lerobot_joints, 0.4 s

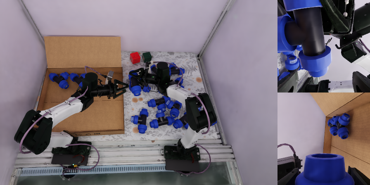R joints 25 100 59 21 -49 64, 370 0 210, 25 94 -23, 12 -27 -96, 55. L joints -27 73 37 22 46 -69, 270 36 235, 28 -94 -18, -10 -22 97, 63. Camera -182 3 989, 50 -5 -87, 3 -100 7
{"right_j1.pos": 24.6, "right_j2.pos": 99.6, "right_j3.pos": 58.6, "right_j4.pos": 21.0, "right_j5.pos": -48.9, "right_j6.pos": 64.1, "right_grip.pos": 59, "left_j1.pos": -26.6, "left_j2.pos": 73.3, "left_j3.pos": 36.6, "left_j4.pos": 21.9, "left_j5.pos": 46.0, "left_j6.pos": -69.4, "left_grip.pos": 68}

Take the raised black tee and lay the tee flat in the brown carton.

{"right_j1.pos": 23.6, "right_j2.pos": 96.1, "right_j3.pos": 58.5, "right_j4.pos": 24.9, "right_j5.pos": -49.8, "right_j6.pos": 64.0, "right_grip.pos": 43, "left_j1.pos": -26.8, "left_j2.pos": 72.1, "left_j3.pos": 35.0, "left_j4.pos": 24.7, "left_j5.pos": 47.1, "left_j6.pos": -69.8, "left_grip.pos": 67}
